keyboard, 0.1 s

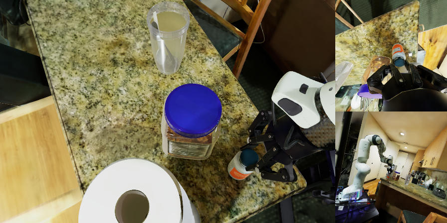R 168 523 151, -37 93 -5, 13 0 -99, 38. Camera 626, 0 90 44, 100 0 0

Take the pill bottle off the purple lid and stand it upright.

> f1 z22
